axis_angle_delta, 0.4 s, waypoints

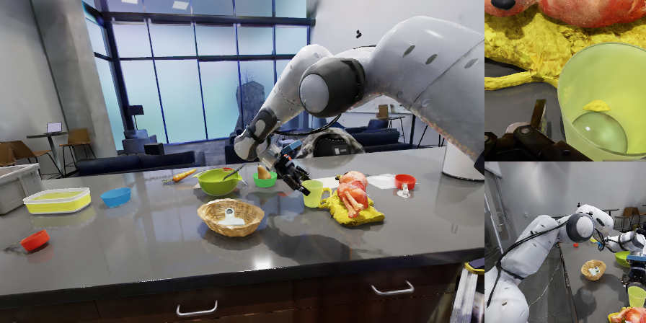R 493 -249 60, -77 -24 -60, -31 95 2, 84. Camera 107 413 387, 74 -62 -26, -66 -75 -7

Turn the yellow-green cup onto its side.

position: -0.8 0.0 -0.7; rotation: -0.44 -0.89 -0.11 1.9
